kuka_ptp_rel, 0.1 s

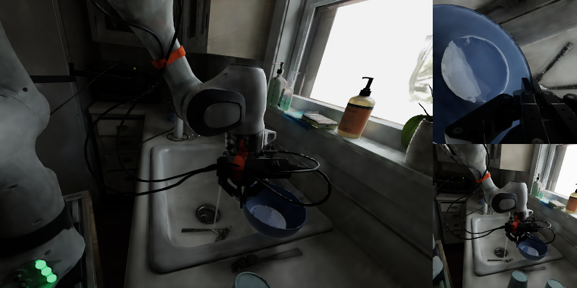R joints -9 -4 -12 -151 -10 156 -63, 432 -174 96, 12 -10 -99, -76 63 -16, 5. Camera 122 -419 441, 56 71 -42, 81 -58 11

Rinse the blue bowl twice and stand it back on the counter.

PTP_REL {A1 0.47, A2 -0.71, A3 -0.05, A4 -1.29, A5 0.00, A6 0.60, A7 -1.35}
GRIP(0.0)
